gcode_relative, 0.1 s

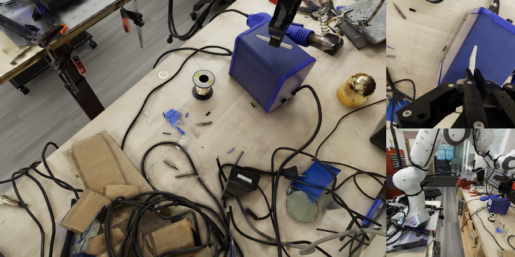R 691 90 181, 2 -1 -100, -24 97 -2, 6. Camera 824 -305 555, -30 33 -89, 75 66 0

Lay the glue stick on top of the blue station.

G91 G1 X0.5 Y2.5 Z-5.3 A0.0 B0.0 C0.0 S0.0
